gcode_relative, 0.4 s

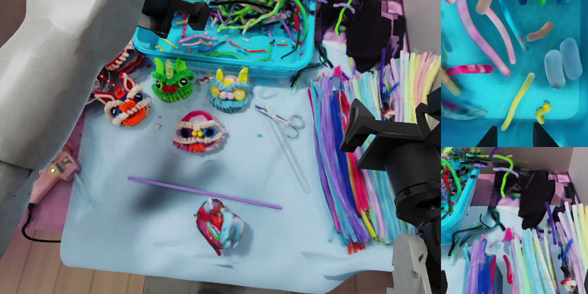R 448 -253 153, 93 -1 -36, -2 -100 -1, 89. L 658 139 57, 20 4 -98, -96 22 -19, 24. Camera 253 -38 510, 31 6 -95, 9 -100 -4

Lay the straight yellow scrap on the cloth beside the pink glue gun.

T2 G91 G1 X2.8 Y-1.9 Z-24.6 A-0.2 B0.9 C-0.5 S23.3
